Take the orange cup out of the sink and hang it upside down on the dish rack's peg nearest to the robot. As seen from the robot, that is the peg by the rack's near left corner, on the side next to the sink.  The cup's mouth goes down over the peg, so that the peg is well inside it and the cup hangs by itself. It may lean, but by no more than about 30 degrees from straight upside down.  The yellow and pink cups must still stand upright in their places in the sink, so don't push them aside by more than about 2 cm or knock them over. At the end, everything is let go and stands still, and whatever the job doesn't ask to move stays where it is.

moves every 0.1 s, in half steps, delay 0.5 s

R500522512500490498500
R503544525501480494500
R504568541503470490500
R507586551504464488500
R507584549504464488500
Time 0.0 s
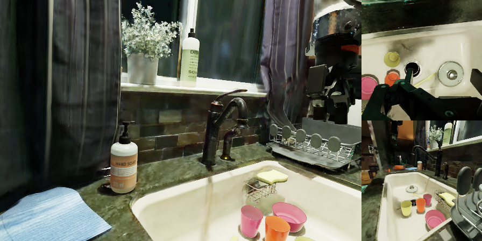C511 R579518351500598479412489453087e661427282

R509586550504460488500
R511584552506458489500
R510570544505462491500
R512572544505460491500
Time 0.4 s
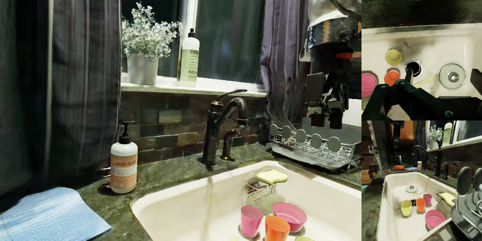C511 R580523354504598479417492445087e658425285

R514576546506456489500
R511560538505464491500
R513566538505460491500
R514570540506454489500
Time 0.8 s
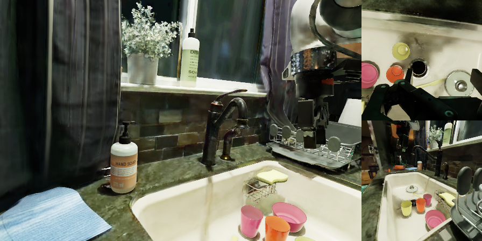C511 R581535361513597482428497431087e650422294

R516574543508448489500
R519580539508446487500
R519578535506444487500
R520574531506444487500
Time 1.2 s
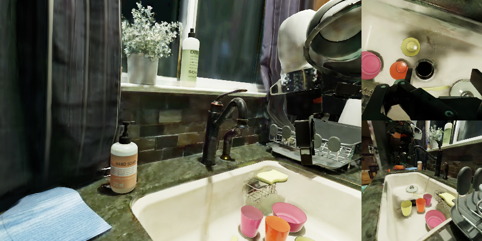C511 R583545366521597487441502419087e644421302

R518568529506444489500
R516564527506444489500
R515560522506444489500
R516556518506444489500
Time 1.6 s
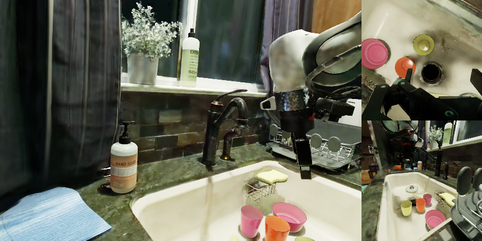C511 R586555372530595496463508407087e638422309

R514554514506444489500
R512552512503444490500
R511548510503444490500
R511546508503446490500
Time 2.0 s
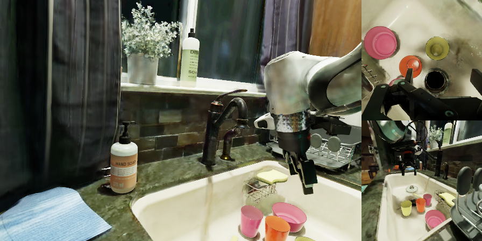C511 R589566377536593508490512401087e632423316

R511544508503446490500
R509544505503448490500
R508542503503448490500
R506542501503450490500
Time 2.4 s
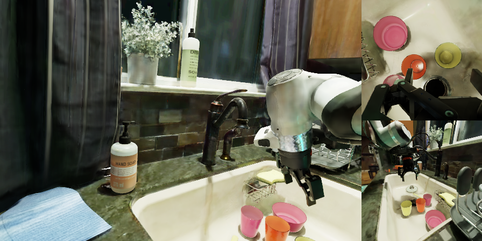C511 R591574379539590521519515403087e627425320

R504540501503450492500
R504538501503450492500
R504538501503450492500
R502536500503450490500
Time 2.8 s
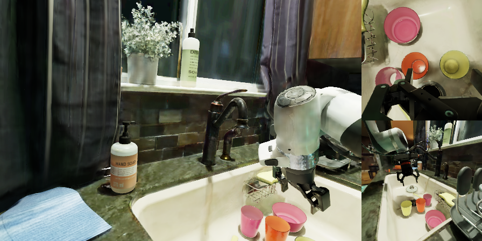C511 R592580380538586534547514413087e624426325

R500536500501450490500
R498536500501450490500
R498534502503450490500
R498532502503450490500
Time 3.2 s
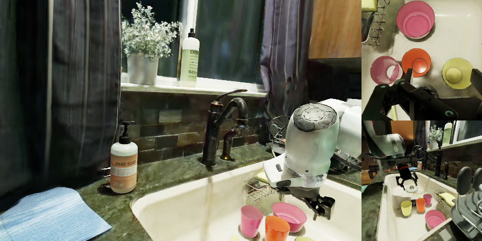C511 R593586381532583546570512430087e621428329

R497532504503450490500
R499530508506450489500
R499530510506450489500
R496530512508450489500
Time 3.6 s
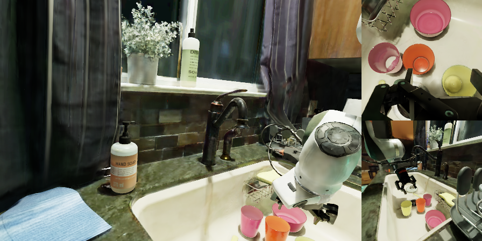C511 R593591382524580554587507451087e617431333

R496528514508452489500
R494524513505458491500
R494520511505464493500
R492516513505468495500
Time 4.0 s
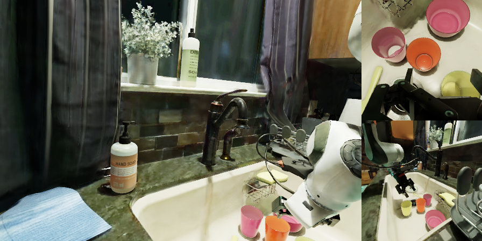C511 R593596383513579560597502477087e614434337

R492516515505470495500
R492516515503472494500
R494514515503474494500
R496510514503480496500
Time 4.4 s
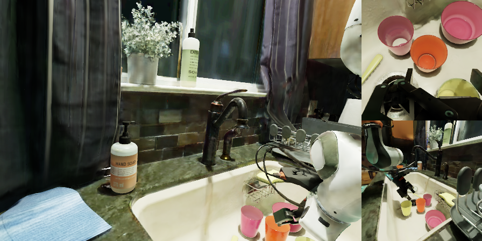C511 R593600384503577564600495501087e611437341

R497504510503488496500
R497500508502492498500
R497498506
R497498506
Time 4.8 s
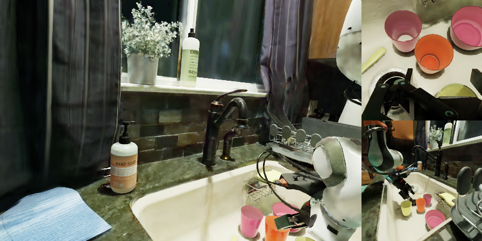C511 R592603386496576565599492515087e610439343

R499498506
R499498504
hold
hold
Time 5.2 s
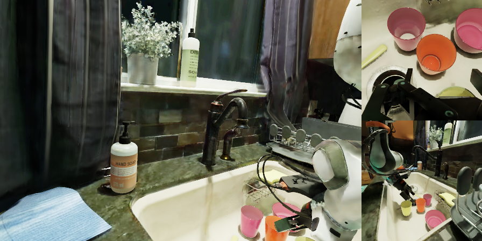C511 R592604386493576565598491520087e609440344

hold
hold
hold
hold
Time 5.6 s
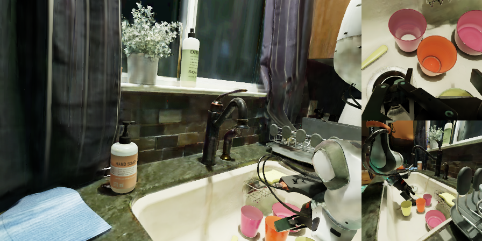C511 R592604387492575565597491522087e609440344

hold
R499520522503498496500
R497538538505496495500
R496546540505496495500
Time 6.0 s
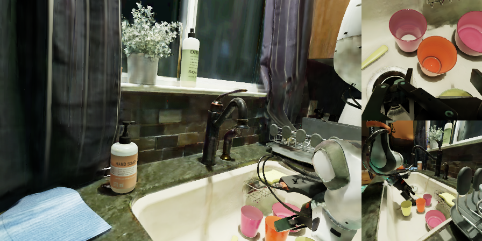C511 R592604387492575565597491522087e609441344

R497554538503496494500
R497556534
R496550530
R496544528
R497536522
R499528518
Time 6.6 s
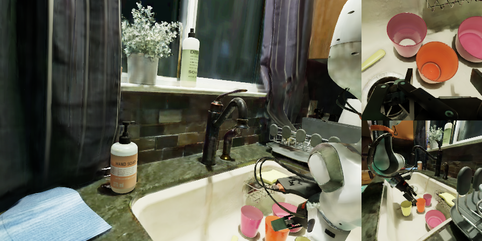C511 R592607392492573567596488524087e607444347

R500524514
R502522514
R502522514
R502522514
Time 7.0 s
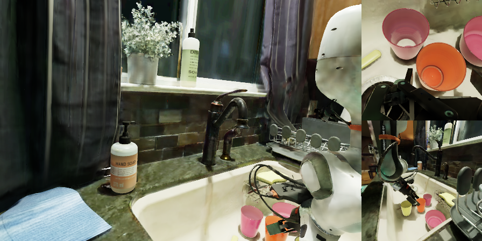C511 R591613396492573568596487525087e603449352

R503518510
R503514507
R504510503
R504508503
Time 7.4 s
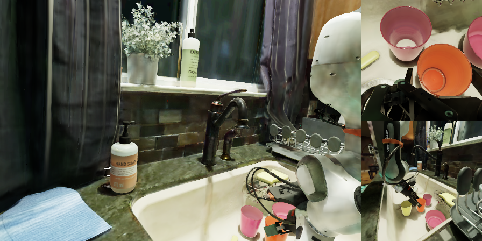C511 R590615398492573568596486526087e602452354

R502506500
hold
R497502495
R495500495
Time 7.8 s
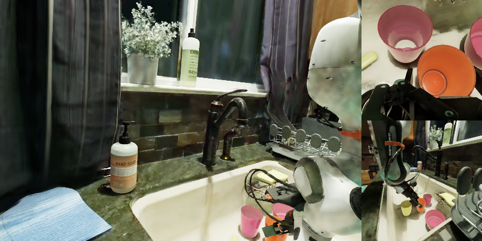C511 R590617400493573568596486526087e602454355

R497500495
hold
hold
hold
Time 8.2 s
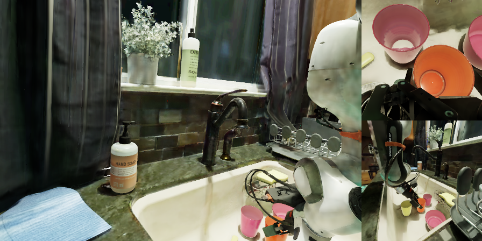C511 R591618400493573568596486525087e602455356

hold
R502498500500500500460
R500498500500500500460
R502498500500500500460
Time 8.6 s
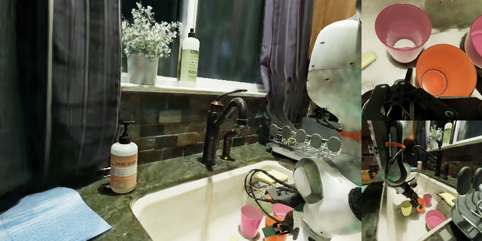C511 R591618400493573567596487525087e602455356

R502498500500500500460
R502498500500500500460
R502498500500500500460
R502498500
R502498500
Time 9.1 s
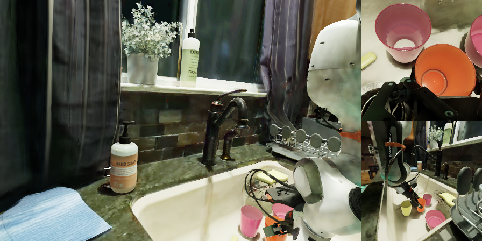C511 R591618400493573567596487525075e602455356

R502498500
R502498498
R508470501503504505490
R514440504507506511490
R525394508513512520490
R533352511520518529490
R543324512525522536490
R533358507520516527490
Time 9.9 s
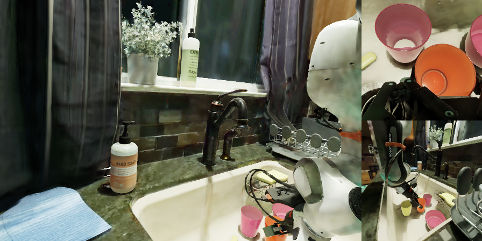C511 R591618400493573567596487524075e603454356

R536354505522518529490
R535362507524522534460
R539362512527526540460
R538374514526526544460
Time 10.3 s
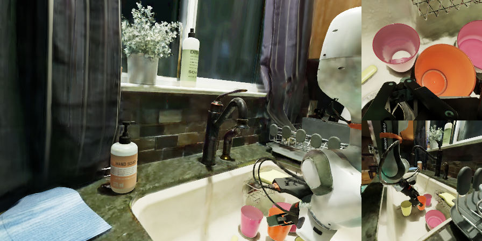C511 R593608401490570571598496518075e608447352

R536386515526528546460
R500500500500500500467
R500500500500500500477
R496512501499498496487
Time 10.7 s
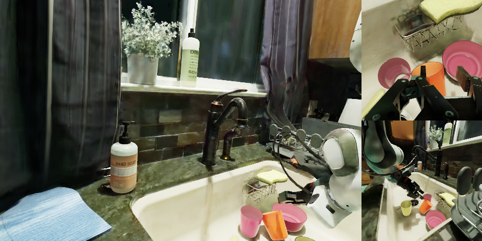C511 R598590403488562578599510507047e618435341

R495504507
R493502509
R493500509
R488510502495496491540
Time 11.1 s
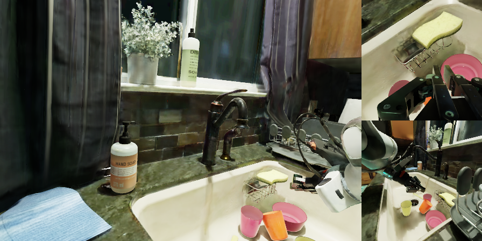C511 R602579404487555583597525499007e625429333

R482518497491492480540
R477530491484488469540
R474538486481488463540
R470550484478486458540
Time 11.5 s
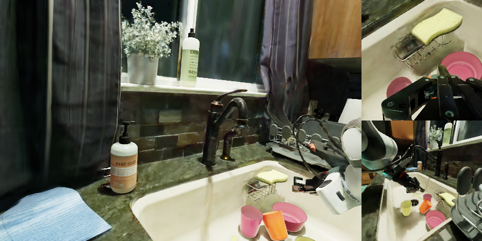C511 R602580403487556582597524499000e625429334

R464558481478486458540
R463568479476484456537
R461578478476484456527
R462582481477484460518
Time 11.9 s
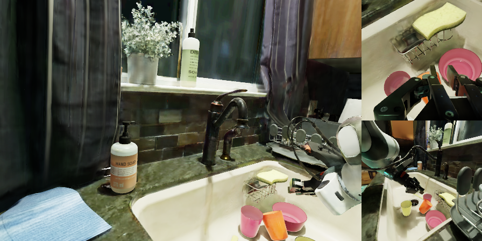C511 R601582402489561579599516502027e624429334

R466578485479486465508
R471572488482488469500
R479556493485492476500
R484546500487492480500
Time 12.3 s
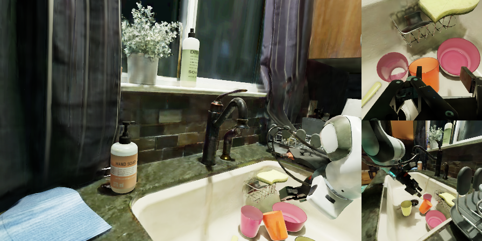C511 R597589399496570571600497508066e620432337

R490540503488494482500
R493534507490494484500
R495530507490494484500
R495530505490494486500
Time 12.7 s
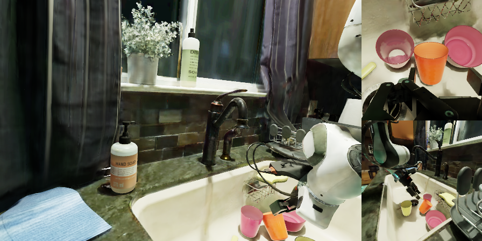C511 R593598397503577564597482516079e614437343

R495528505490496486500
R493528505492496487500
R493522503493496489500
R494518501495498491500
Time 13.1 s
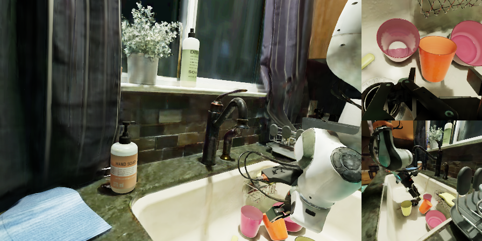C511 R592603397507579560595477520079e611441346

R496512499495498493500
R496508499497500493500
R496506499497500493500
R496506497499500494500
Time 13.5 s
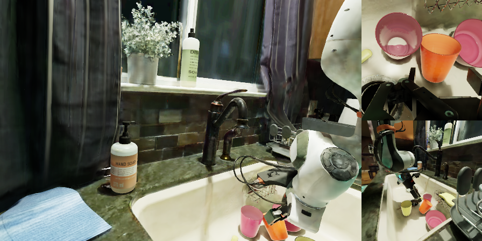C511 R592606398509581558594473523079e609443349

R496506497
R498506498
hold
hold
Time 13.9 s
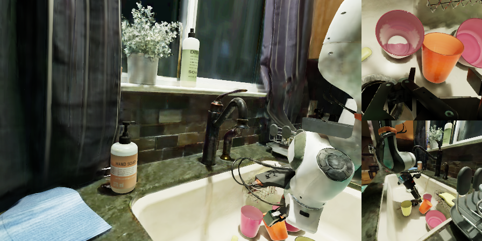C511 R592607398510582557593472524079e608444349

hold
hold
hold
hold
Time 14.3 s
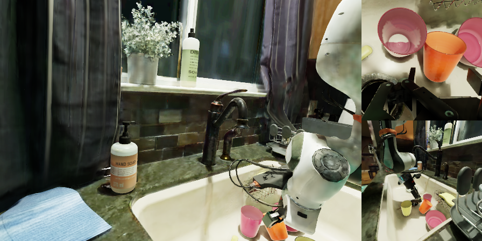C511 R591608398511582556592470524079e607445349

R510522512505506497500
R517544523507510495500
R519550525507512493500
R516556527505510495500
R512554528505506497500
R510546530504504499500
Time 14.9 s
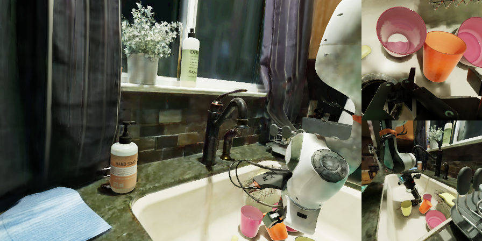C511 R591608398512582556592470524079e606446350

R508540527504504501500
R505532523504504503500
R503524519504504503500
R504520517503502505500
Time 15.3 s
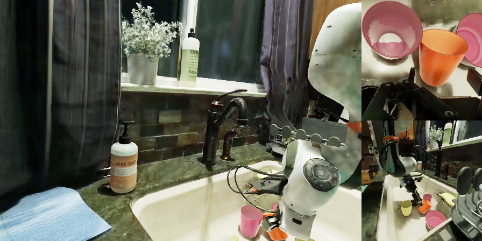C511 R594614401517580557592466520079e604450353

R504518517503502505500
R506518517503502505500
R504520517503500505500
R502516514503500505500
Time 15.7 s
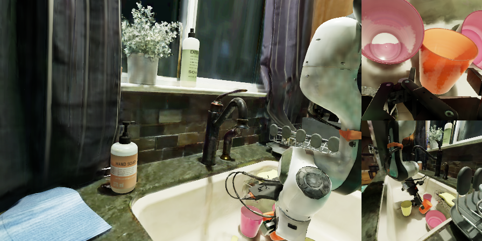C511 R595619404519580557592465519079e601456356

R501512510503500505500
R501508508503500505500
R499504506503500505500
R499502506503500505500
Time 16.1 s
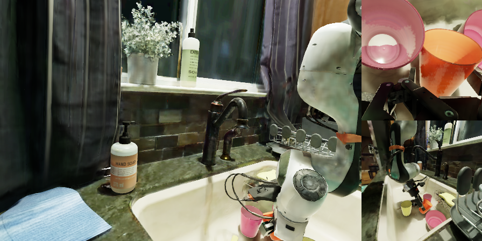C511 R596622405520580557592464518079e601458358

R499502504
hold
hold
hold
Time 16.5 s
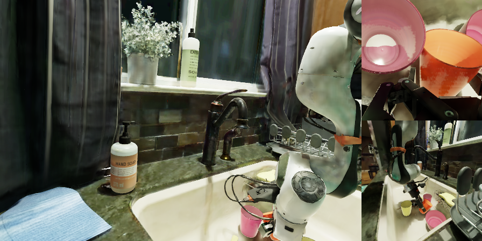C511 R596623406520580557592464518079e600459359

hold
hold
hold
hold
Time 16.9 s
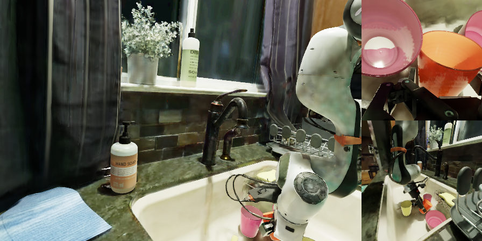C511 R596623407519579558592465517079e601460359

hold
R502500500500500500460
R502500500500500500460
R502500500500500500460
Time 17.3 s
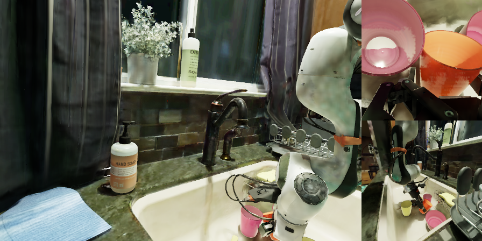C511 R596623407518579558592466517079e601460359

R502500500500500500460
R502500500500500500460
R502500500500500500460
R502500498
hold
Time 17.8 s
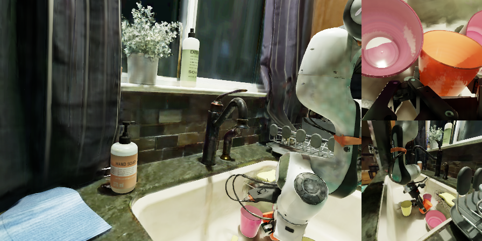C511 R596623407518579558592466517067e601460359

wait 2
R508480497505502507490
R515458494509504511490
R525416491515510524490
R534374489522512533490
R534344491527516540490
R534330491530518545490
